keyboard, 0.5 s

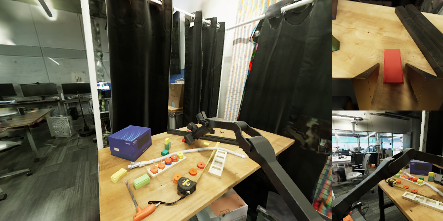R 141 411 754, -54 69 48, 67 2 74, 48. Camera 429, -1 25 97, 100 3 0

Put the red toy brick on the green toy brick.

> a4 f4 w4 x43
